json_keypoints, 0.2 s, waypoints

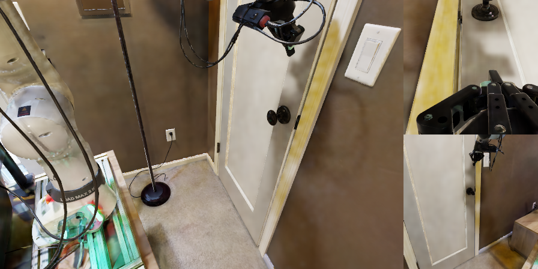R 635 -93 1124, 52 -10 -85, 21 98 1, 0. Camera 98 -499 1285, 40 70 -59, 86 -51 -1
{"arm": {"points": [573.0, -81.3, 1226.6, 632.8, -103.0, 1124.4, 636.9, -83.4, 1124.6]}}

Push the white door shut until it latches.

{"arm": {"points": [588.6, -85.8, 1229.9, 647.9, -109.5, 1127.8, 652.4, -89.6, 1127.8]}}
